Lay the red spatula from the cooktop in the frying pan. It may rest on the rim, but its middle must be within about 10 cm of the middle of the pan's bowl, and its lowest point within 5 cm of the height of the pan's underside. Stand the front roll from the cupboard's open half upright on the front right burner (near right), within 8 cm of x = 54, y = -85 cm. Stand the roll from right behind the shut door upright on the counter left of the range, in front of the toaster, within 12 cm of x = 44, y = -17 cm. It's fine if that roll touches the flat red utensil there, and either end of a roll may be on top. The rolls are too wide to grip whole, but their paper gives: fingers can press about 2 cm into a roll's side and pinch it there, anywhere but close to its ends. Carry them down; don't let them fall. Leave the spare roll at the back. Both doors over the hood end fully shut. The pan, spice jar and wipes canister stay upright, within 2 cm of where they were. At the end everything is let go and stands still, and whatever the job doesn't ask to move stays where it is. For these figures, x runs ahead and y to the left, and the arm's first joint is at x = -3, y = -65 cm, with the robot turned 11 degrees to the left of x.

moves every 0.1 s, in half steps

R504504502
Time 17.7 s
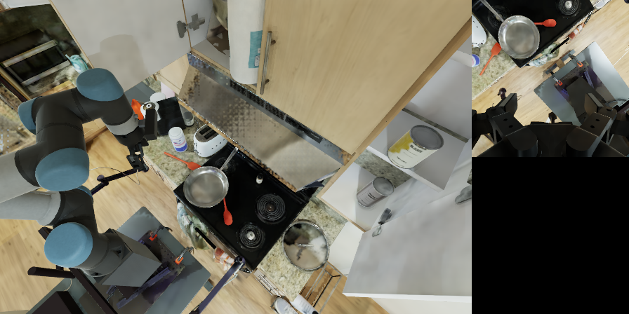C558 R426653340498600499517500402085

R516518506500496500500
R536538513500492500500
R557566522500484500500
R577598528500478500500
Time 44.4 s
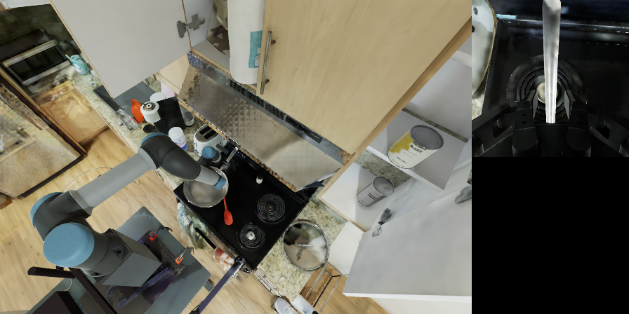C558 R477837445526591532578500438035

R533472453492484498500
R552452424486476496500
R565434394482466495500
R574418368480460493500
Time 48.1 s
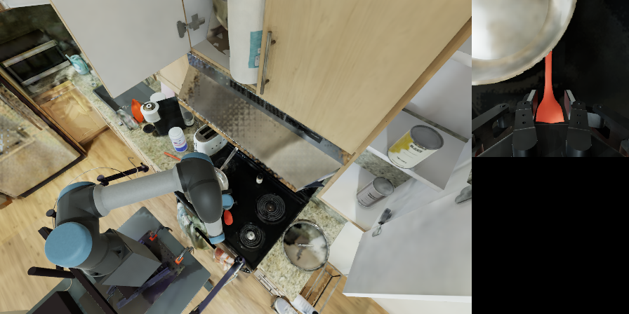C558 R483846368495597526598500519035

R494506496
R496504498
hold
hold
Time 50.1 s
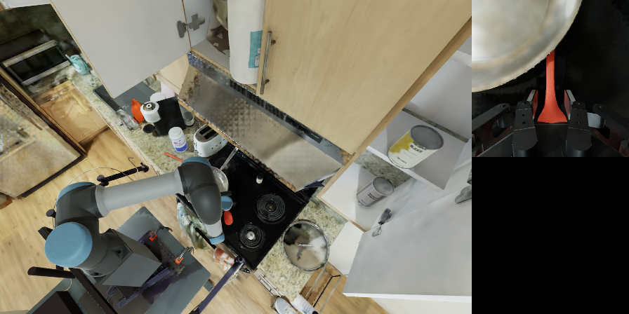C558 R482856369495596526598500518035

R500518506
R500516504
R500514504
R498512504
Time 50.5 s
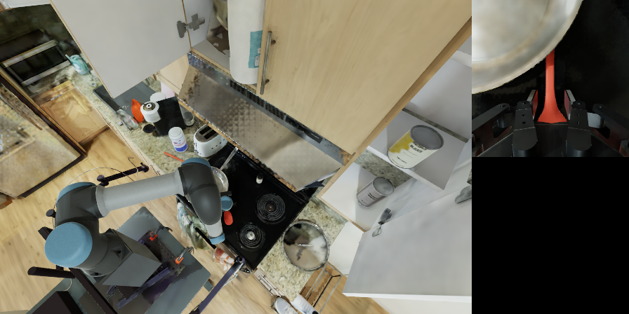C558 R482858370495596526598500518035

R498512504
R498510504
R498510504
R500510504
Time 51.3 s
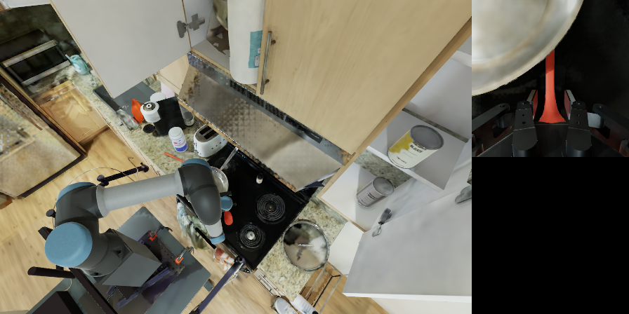C558 R482860370495596526598500518035

R498508504
R498508504
R500508504
R500506502
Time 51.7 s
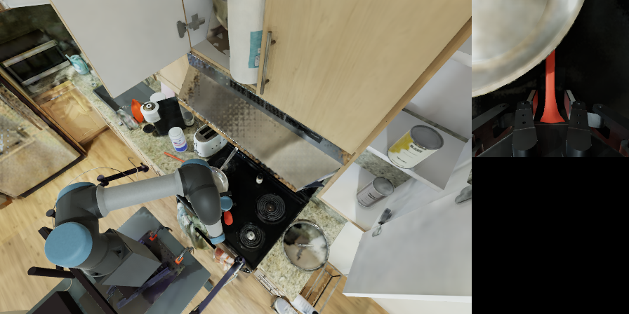C558 R482861371495596526598500518035

R500504502
hold
hold
hold
R500502502498502500464
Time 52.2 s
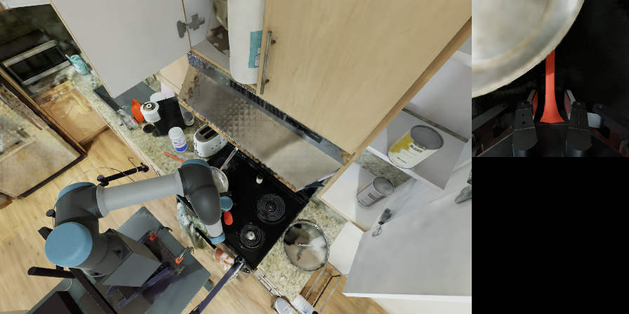C558 R482861371495596526598500518035

R500502502498502500464
R500500500500502500464
hold
R500500500500500500476
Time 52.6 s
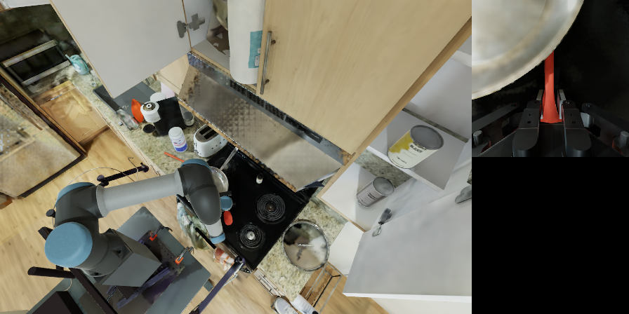C558 R482861371495597525598500517017

R500500500500500500483
R500500500500500500483
R500500500500500500483
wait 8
R508498490500516500490
R517498483500532500490
R517498483500532500490
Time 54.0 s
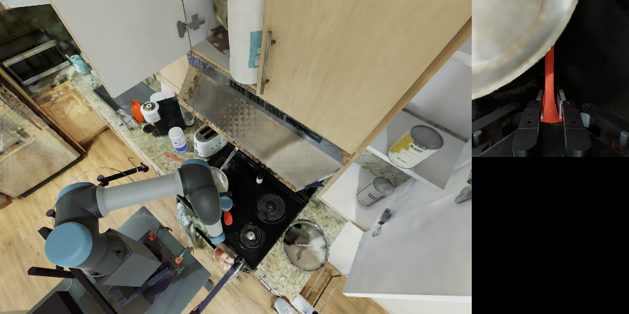C558 R482861370497597526599500512017

R523498477500542500490
R527496473500548500490
R523498477500542500490
R519486481502534500490
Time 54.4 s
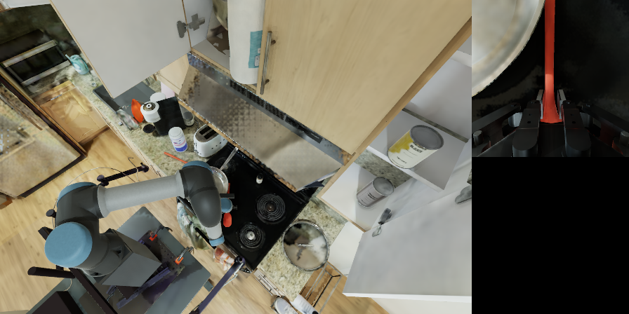C558 R485861368501597526600500495017

R512474484504526500490
R510464488504520500490
R510454492506518498490
R512448494506516498490
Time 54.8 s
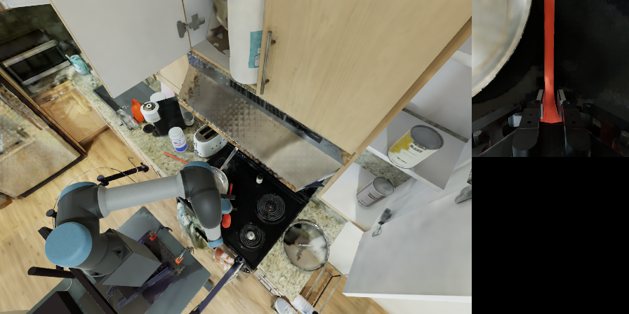C558 R486858366503596527599500486017

R512450496506514498490
R512448498506512498490
R510448498506510498490
R510446500506508498490
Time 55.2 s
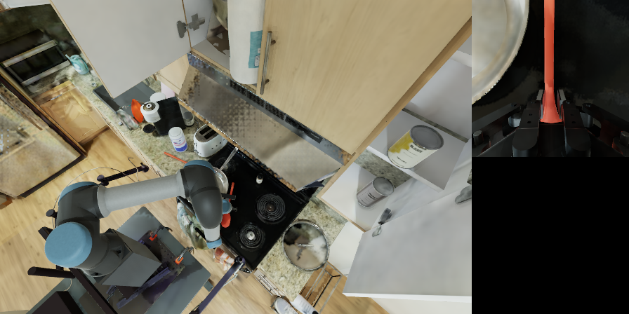C558 R486853366505596529598501481017

R510444500506506498490
R510442502506506498490
R510442502506506498490
R508442502506506496490
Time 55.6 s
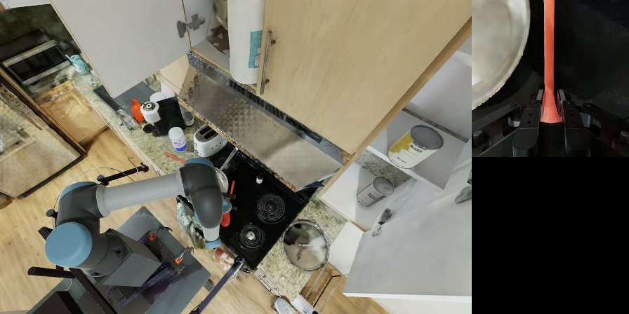C558 R486847366506595531598501478017

R508442502506506496490
R508454502506504496490
R508466500
R508476500
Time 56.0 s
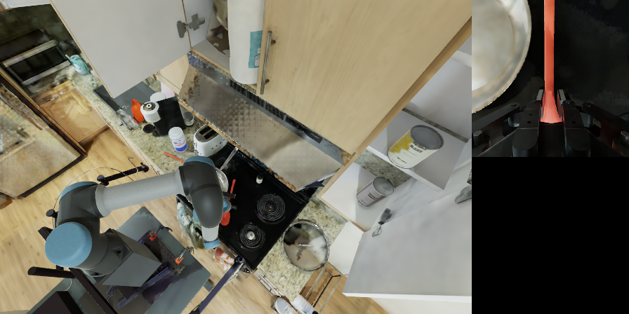C558 R486842366508594533597500477017

R508484500
R508488500
R508490502
R508492502
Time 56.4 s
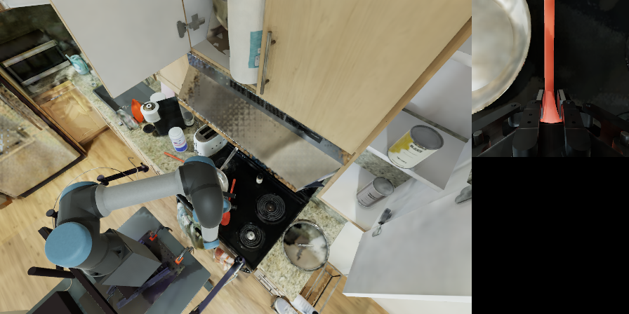C558 R486841366508594533597500476017

R506494502
R504498500
hold
hold
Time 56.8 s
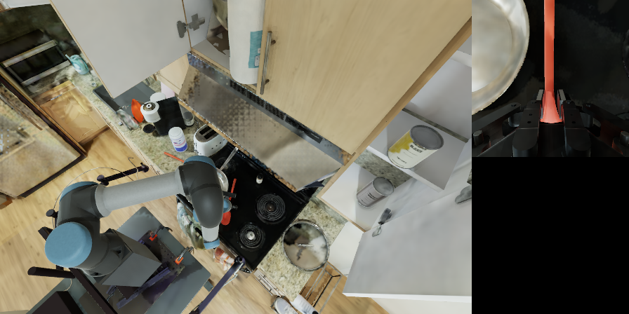C558 R487840366508594534597500476017

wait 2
R479492541500500502490
R424470632504496504490
R363448716508494508490
R372452696508494506490
R366452688508494506490
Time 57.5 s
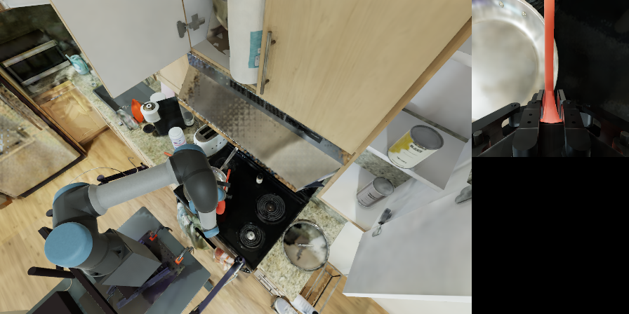C558 R476836384506593536597502478017

R402466629506494504490
R435478582
R461486547
R479492523
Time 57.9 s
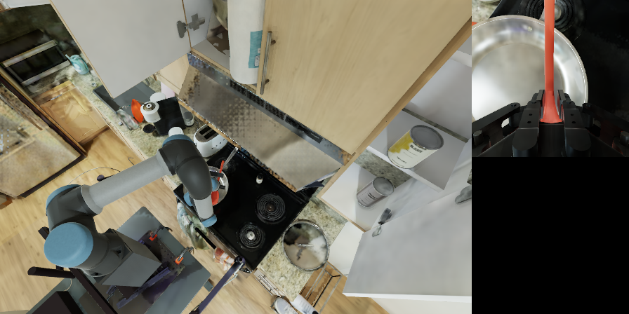C558 R467833396504593538598504480017

R490496512
R494498506
R496498504
hold
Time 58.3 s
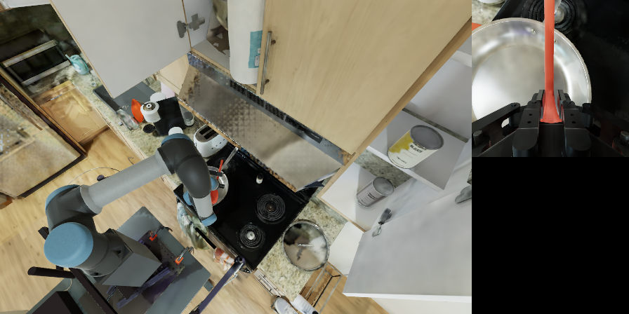C558 R466832398504592538598504480017

hold
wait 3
R467518527496500498490
R399550579492498494490
R363566602490498492490
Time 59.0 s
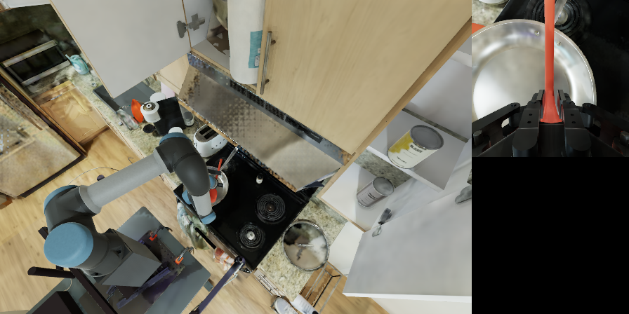C558 R464833400504593537598504480017

R375560590490498494490
R406546563494498496490
R443528534
R470518515
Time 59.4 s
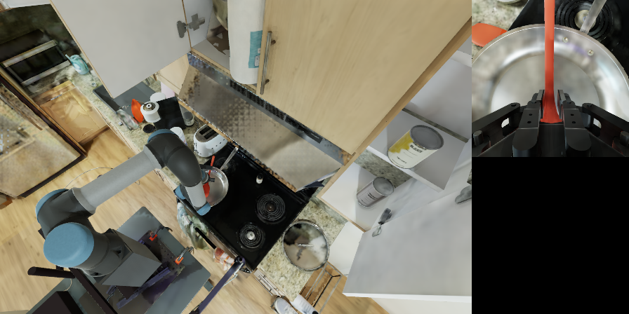C558 R450839410506594534598500481017

R484512503
R492510500
R496508498
R498506496
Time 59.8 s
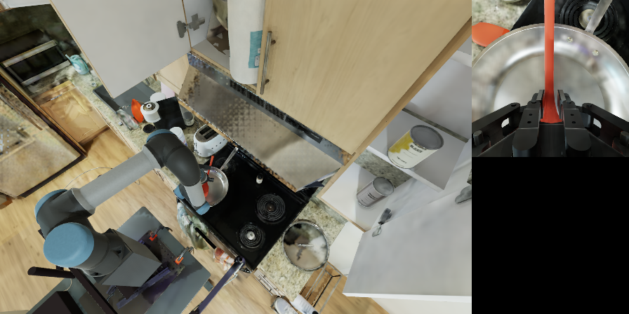C558 R448840411506594534598500481017

R500502496
hold
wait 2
R502508500
R502516500504500498490
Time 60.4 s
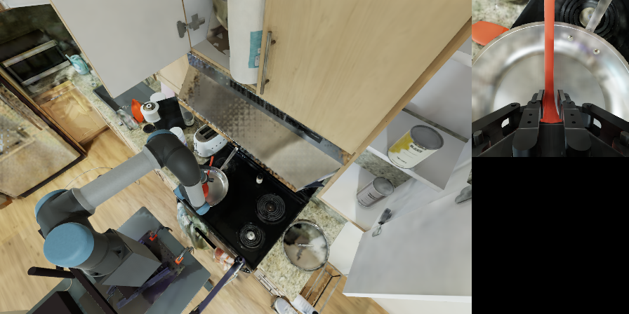C558 R448841411506594534598500481017

R502524500
R502526502508500498490
R502528502508500498490
R502526502508500498490
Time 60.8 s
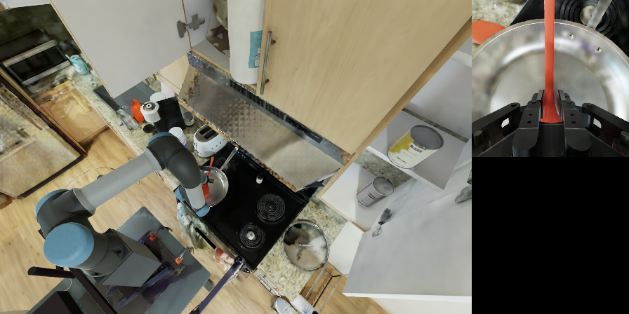C558 R448844411507593536598500481017

R500524502506500498490
R500522502506500498490
R500520502
R502518502506500500490
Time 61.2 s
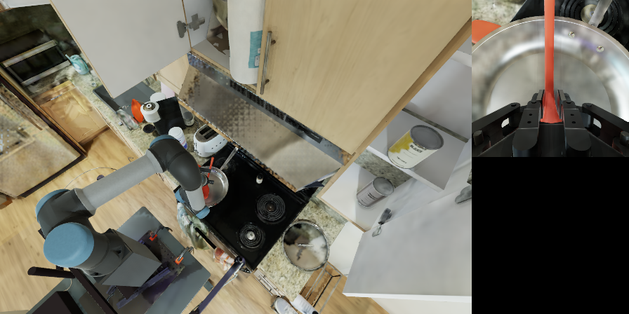C558 R448846411507592538598500481017

R502516502
R502514502
R502512502504500500490
R500512502
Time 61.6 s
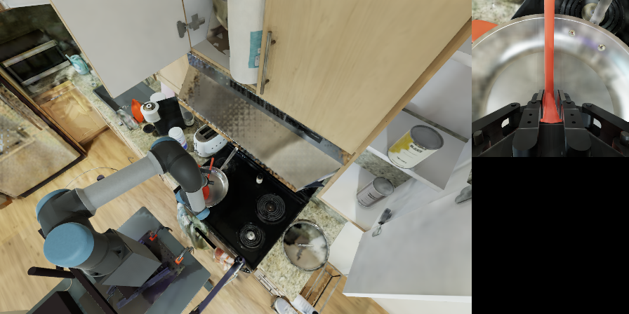C558 R448848411507591540598500481017

R500510502
R500510502504500498490
R502510502
R502508502
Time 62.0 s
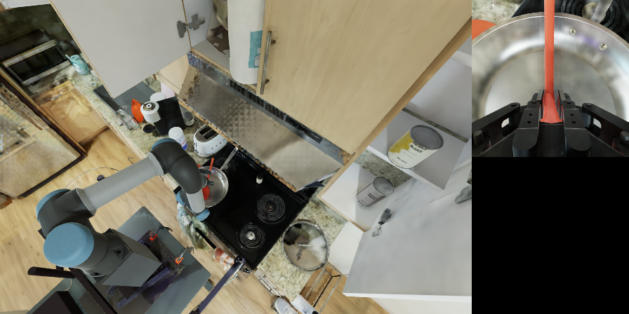C558 R448850411508591541598500481017

R502508502
R502508502
R502508502
R500508502504500500490
